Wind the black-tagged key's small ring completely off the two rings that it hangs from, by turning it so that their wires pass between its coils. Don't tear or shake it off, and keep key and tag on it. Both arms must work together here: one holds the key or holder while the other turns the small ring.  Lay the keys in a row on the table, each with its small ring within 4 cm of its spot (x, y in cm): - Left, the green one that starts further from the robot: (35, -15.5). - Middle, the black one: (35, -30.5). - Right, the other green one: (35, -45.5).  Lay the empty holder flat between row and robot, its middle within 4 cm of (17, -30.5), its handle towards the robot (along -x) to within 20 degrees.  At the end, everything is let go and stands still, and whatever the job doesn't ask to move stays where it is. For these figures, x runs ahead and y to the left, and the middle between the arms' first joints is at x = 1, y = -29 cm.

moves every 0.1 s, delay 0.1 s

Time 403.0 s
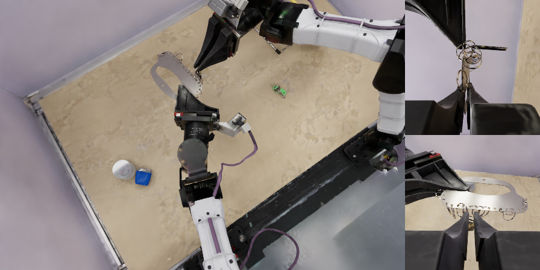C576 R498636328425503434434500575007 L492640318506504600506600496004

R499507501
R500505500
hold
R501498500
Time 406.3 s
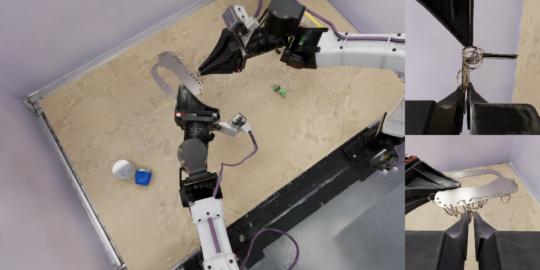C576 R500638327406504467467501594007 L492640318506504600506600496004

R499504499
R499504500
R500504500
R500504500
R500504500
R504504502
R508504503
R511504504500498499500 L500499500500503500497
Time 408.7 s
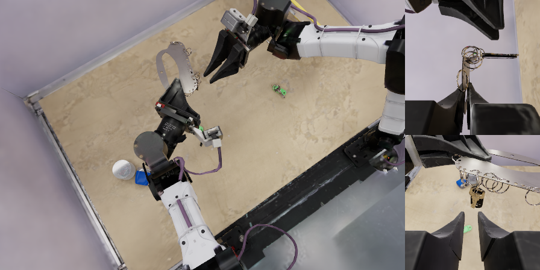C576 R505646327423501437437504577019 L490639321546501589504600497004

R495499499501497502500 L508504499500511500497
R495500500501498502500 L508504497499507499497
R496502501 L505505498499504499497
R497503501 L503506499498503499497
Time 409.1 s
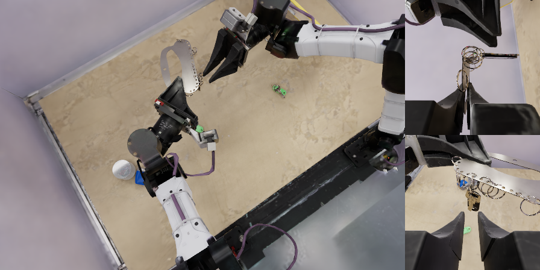C576 R504645327424501435435502576019 L491638321553500585503600498004

R497502501 L502506500498502499497
R497501501 L501507500
R497501501 L500506500
R498501500 L500505500
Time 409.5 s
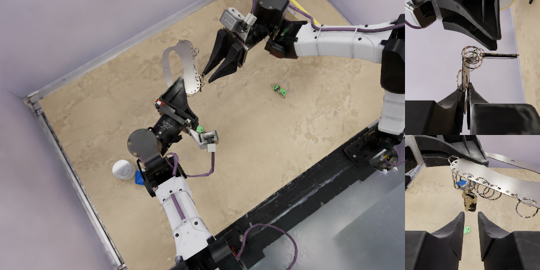C576 R504646327424501435435502576019 L492638321555500583503600498004

L500504500
L500503500
L500503500
L500503500
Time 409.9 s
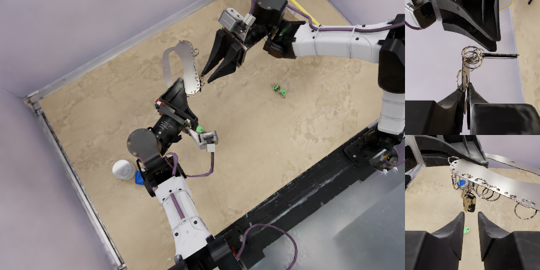C576 R504646327424500435435502576019 L492639321555500583503600498004

L500503500
L500502500
hold
hold
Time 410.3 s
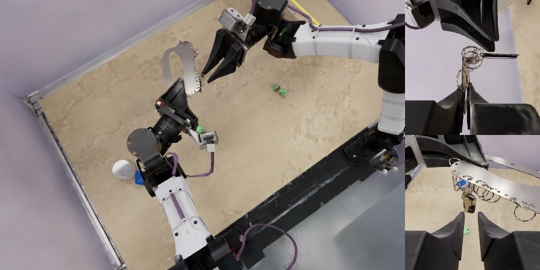C576 R504646327425500434434501575019 L492639321555500583504600497004

hold
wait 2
R498501498
R496501497
R494501495
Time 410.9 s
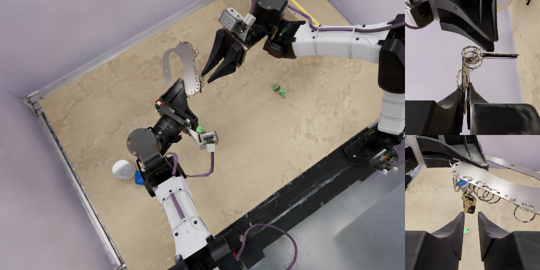C576 R503646327425500434434501575019 L492639321555501583504600497004

R493501495
R492501495
R492501497
R493501499500502499490
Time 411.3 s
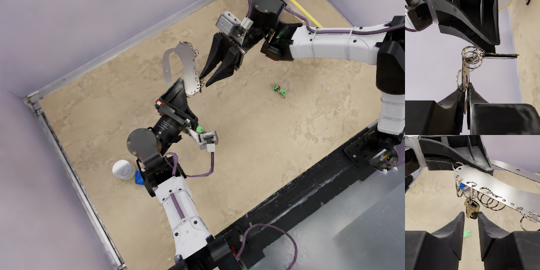C576 R502646324426500432432501574019 L492639321555501583504600497004

R495502500499502499490
R497502501499503498493
R497503501499503498500
R497503502500503498500
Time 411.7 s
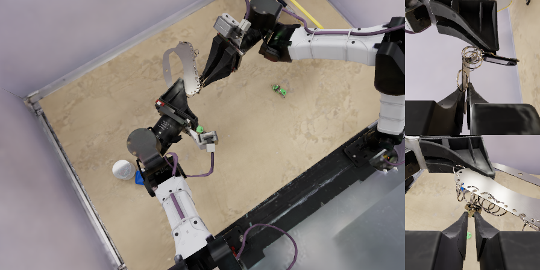C576 R501646323427500432432501573010 L492639321555501583504600497004

R498503502500503498500
R498503503
R498501503
R499500503
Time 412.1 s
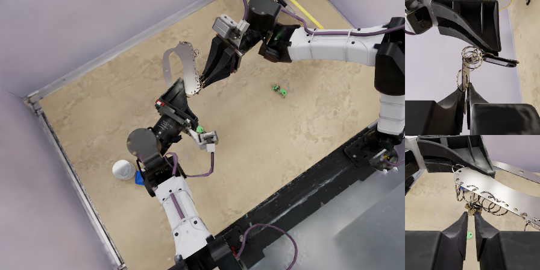C576 R501646323426501433433503574010 L492639321555501583504600497004

R499499502
R500498501
R500497500
R501497500
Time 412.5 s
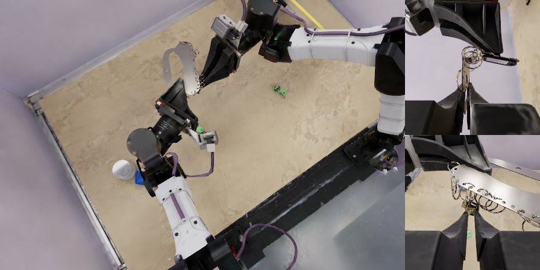C576 R500647323425502434434503575010 L492639321555501583504600497004

R501497499
R501497499
R501497499
R501497499
R502496501500499501520
R502496502500499501520
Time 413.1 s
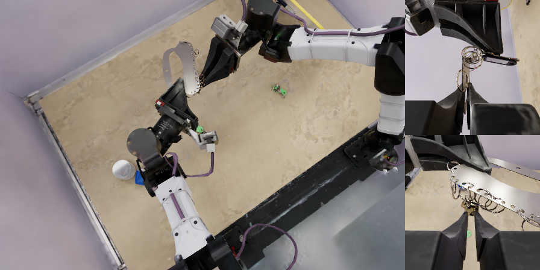C576 R500647324425502434434503575012 L492639321555501583504600497004

R503496503500499501514
R503496505
R502496505
R502496505
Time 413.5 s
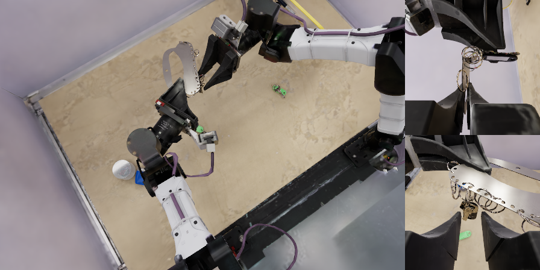C576 R500647324425502434434503575029 L492639321555501583504600497004

R499496502
R497496500
R497497500
R499499501
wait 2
R499499501500499501494 L500501501500502499497
R498499502500499501494 L500501502500505499497
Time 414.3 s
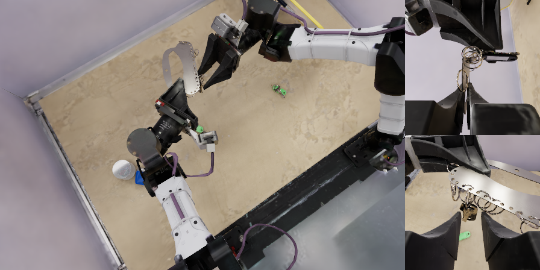C576 R500647324425501434434502575028 L492639321555500583503600497004

R498499502 L500501502500507499497
R498501502 L499501503500508499497
R497502501 L501502503498509499497
R497504500 L502502503498510498497
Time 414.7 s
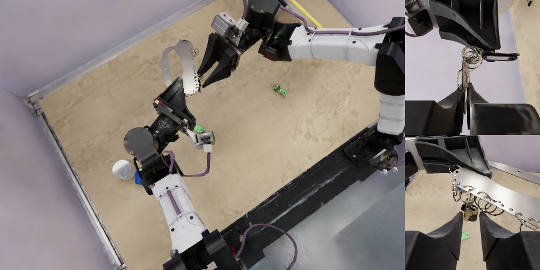C576 R500646324425501434434501575024 L491639321558500581502600499004

R496504500 L502501503498511498497
R496505498 L503502502497511498497
R496505498 L504502501497509498497
R495504497 L504501500498507498497
